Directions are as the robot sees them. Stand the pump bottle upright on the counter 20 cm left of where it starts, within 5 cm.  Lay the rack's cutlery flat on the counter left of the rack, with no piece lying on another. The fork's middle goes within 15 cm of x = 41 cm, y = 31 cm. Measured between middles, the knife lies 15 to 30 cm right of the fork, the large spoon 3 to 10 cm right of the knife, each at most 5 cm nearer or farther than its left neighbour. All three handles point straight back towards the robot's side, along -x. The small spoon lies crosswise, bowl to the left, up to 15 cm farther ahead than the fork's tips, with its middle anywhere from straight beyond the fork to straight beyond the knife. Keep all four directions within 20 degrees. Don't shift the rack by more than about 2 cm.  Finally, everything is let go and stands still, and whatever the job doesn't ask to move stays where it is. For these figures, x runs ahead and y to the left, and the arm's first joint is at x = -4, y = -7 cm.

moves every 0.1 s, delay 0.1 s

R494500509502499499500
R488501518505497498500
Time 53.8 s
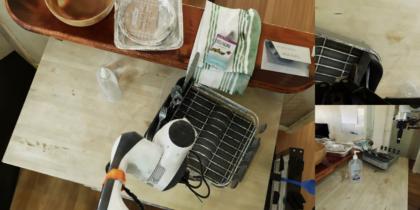C573 R499808302481598503403481513084e468704195

R482501528507496497500
R477502533509495496500
R475502535510495497500
R475502535510496497500
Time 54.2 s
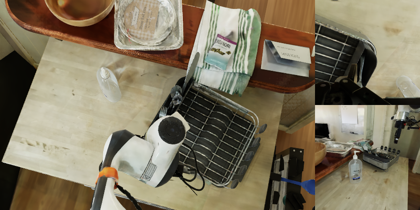C573 R493808310485598509401484506084e468704197

R475502535510496497500
R476502535510496498500
R476502536510496498500
R476502536510496498500
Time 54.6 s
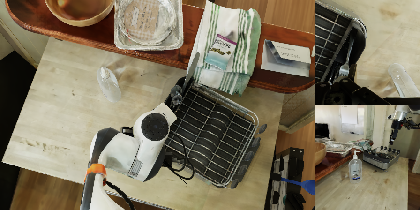C573 R486809320487598518401487500084e467704200

R477502536510496498500
R476501536510496498500
R476501537510496498500
R477501537510496498500
